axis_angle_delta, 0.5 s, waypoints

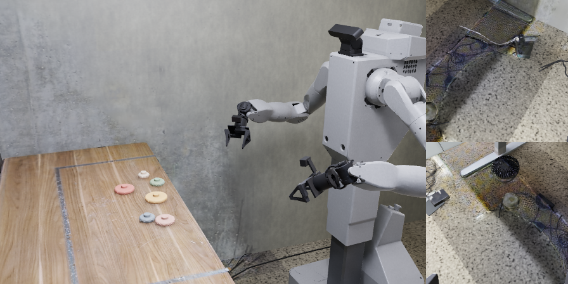R 500 -259 135, 53 63 -57, 77 -64 0, 73. L 514 304 152, 41 -71 -57, -86 -50 0, 89. Base. Camera 1391 1603 903, -36 -87 -34, -92 39 0

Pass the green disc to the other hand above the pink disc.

right position: 0.0 0.0 0.0; rotation: 0.14 0.83 0.54 0.1; gripper: 7.3
left position: 0.0 0.0 0.0
base: 1.4 -0.2 0.0
